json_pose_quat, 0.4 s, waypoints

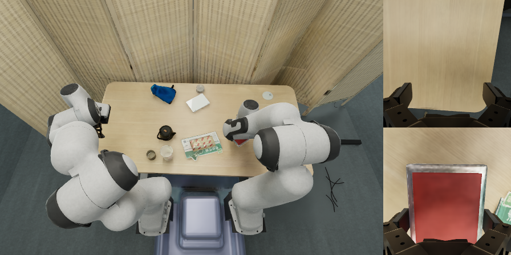R 374 -238 87, -1 0 -100, -54 84 1, 83. L 348 495 258, 0 0 -100, -100 -1 0, 85. Camera -141 31 1173, 47 1 -88, -1 -100 -1
{"right": {"position": [0.374, -0.238, 0.087], "rotation": [0.006, 0.284, -0.959, -0.002], "gripper": 0.083}, "left": {"position": [0.348, 0.495, 0.258], "rotation": [0.000, -0.711, 0.703, -0.001], "gripper": 0.085}}

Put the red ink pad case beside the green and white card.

{"right": {"position": [0.359, -0.254, 0.043], "rotation": [0.000, 0.151, -0.989, 0.000], "gripper": 0.068}, "left": {"rotation": [-0.001, -0.711, 0.703, -0.001]}}
